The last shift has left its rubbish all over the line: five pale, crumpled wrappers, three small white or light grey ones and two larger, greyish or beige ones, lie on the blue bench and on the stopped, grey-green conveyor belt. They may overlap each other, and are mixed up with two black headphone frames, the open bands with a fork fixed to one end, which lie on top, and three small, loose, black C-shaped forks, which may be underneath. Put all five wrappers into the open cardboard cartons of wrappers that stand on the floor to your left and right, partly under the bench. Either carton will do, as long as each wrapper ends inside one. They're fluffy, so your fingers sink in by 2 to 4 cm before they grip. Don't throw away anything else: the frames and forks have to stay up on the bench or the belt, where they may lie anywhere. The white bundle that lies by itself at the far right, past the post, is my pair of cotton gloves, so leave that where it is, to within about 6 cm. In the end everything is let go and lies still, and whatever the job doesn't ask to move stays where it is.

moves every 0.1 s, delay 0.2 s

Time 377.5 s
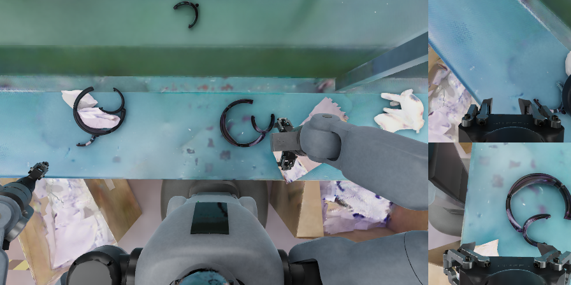C592 R547737238486598489488509599103e604590218 L367736224481596522569497573045e380634123

R524499493499489501500 L524499528498501498500
R525500493499490500500 L521499528498501498500
R524501494500491500500 L522500527497501498500e475516538
R524502493500492500500 L520500527497501499500e477516541
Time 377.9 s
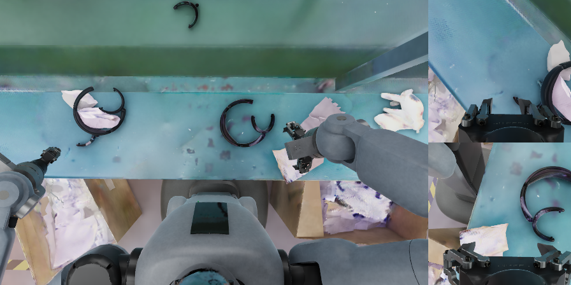C592 R557737234487598486471510595103e605587213 L378736235485597519570497572045e370641136

R524502493500492500500 L521501527498501498500
R514502496500496500500e507502491 L511501515
R510504497500497500500e508505495 L508504512498500500500
R511505496500495501500 L510506515
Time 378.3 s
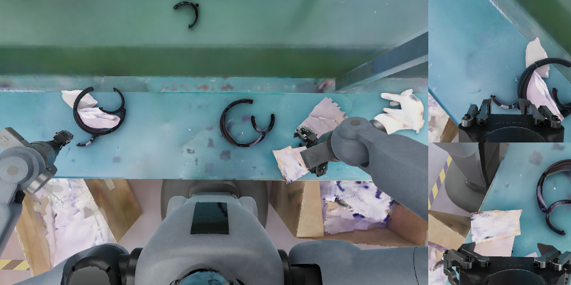C592 R566737231489598484461510592103e606587209 L386736245487598516571498571045e362645152

R511505495500496501500 L512506515498501499500
R507504498 L506504507
R504505498500499500500 L501506505
R503506498 L501509504
